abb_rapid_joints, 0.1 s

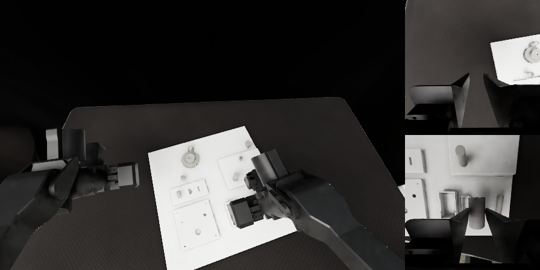R joints 22 116 89 -52 1 4, 396 -90 63, 19 6 -98, 31 -95 0, 27. L joints 9 108 88 -45 0 0, 447 322 120, 42 7 -91, 16 -99 0, 26. Camera 273 48 605, 55 5 -84, 3 -100 -3
T_ROB_R: MoveAbsJ [22.2,115.6,89.4,-52.4,1.0,4.2], vmax, fine, tool0;
T_ROB_R: g_MoveTo 27.4;
T_ROB_L: MoveAbsJ [9.1,107.8,87.8,-44.9,-0.2,-0.1], vmax, fine, tool0;
T_ROB_L: g_MoveTo 26.3;

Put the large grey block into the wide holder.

T_ROB_R: MoveAbsJ [22.5,115.6,89.5,-52.4,1.1,4.6], vmax, fine, tool0;
T_ROB_R: g_MoveTo 0.0;
T_ROB_L: g_MoveTo 27.7;
